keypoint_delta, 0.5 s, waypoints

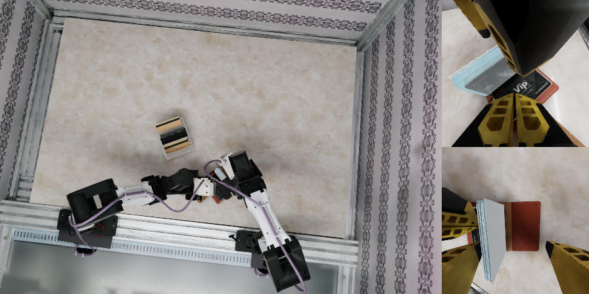R 47 1401 148, -18 96 23, 80 1 61, 92. L -35 1432 127, 79 61 9, -1 15 -99, 0. Camera 1451, 0 98 18, 100 0 0

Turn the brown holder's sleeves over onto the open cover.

R500513505498500497504498504 L497504501496506497496506497
